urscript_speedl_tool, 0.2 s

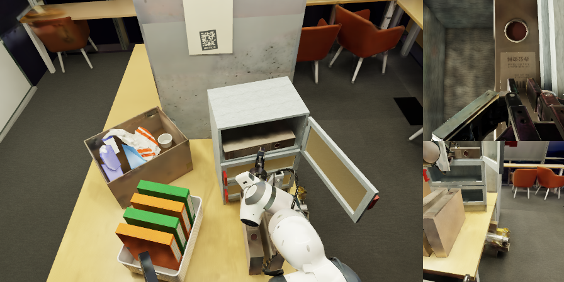R 153 972 797, 25 0 97, 0 100 0, 18. Camera 1389, -5 74 67, 100 7 0

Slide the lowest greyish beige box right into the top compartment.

speedl(in_tool([0.078, 0.013, -0.176, -0.18, 0.23, 0.09]), a=5)
rq_move(88)
